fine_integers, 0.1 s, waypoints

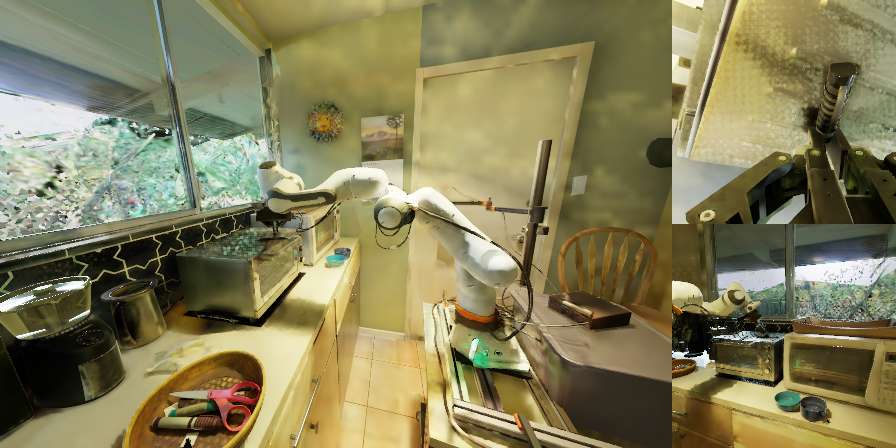R 831 -39 497, 32 -43 -85, 85 53 5, 12. Camera 197 759 733, 36 -91 -22, -93 -36 -3
83085,-3880,49700,12792,22742,-3076,1151

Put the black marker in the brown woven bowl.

82619,-4062,50700,12763,22679,-2989,0
